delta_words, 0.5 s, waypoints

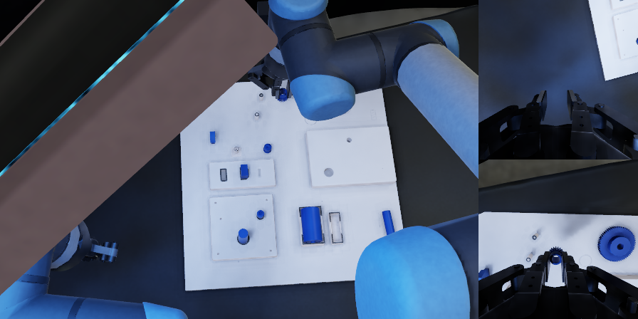R 77 974 469, 0 100 0, 100 0 6, 14. L -220 860 165, 2 100 10, 98 0 -19, 27. Camera 1058, 0 94 33, 100 0 0

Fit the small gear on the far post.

R left 37 down 16 away 16 tipaway 0 close 14 L right 0 tipaway 0 open 1
